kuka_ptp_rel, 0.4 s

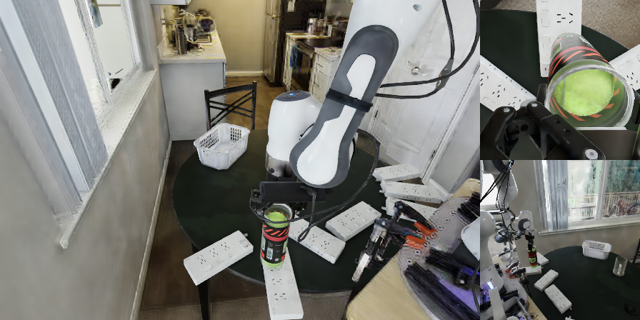R joints 39 30 -3 -139 12 169 62, 387 262 220, -1 0 -100, 59 81 0, 75. Camera 56 644 738, 66 -51 -55, -60 -80 1

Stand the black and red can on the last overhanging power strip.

PTP_REL {A1 2.61, A2 0.26, A3 -3.87, A4 7.05, A5 0.97, A6 -6.80, A7 10.91}
GRIP(35.3)
